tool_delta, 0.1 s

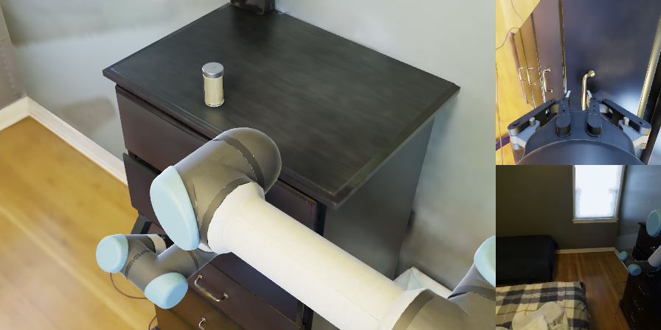R -130 1163 972, 51 63 58, 42 -77 48, 32. Camera 818, 0 67 74, 100 0 0

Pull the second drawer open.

R499481480501500500499
